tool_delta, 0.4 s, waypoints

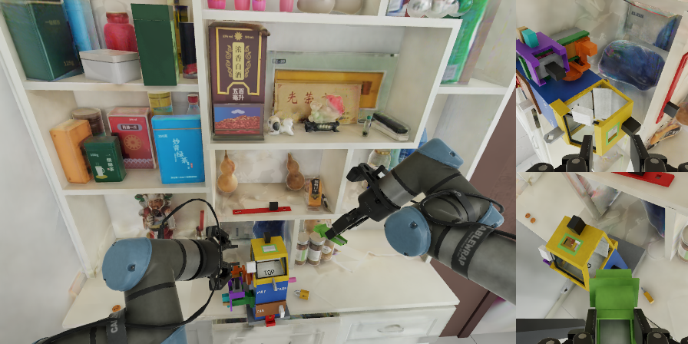R 213 485 543, -54 83 17, 69 31 66, 34. L -43 518 489, 46 61 65, -14 -67 73, 36. Camera 817, 2 50 87, 100 -3 0

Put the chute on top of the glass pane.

R536456553493466539466 L500500500500500500501
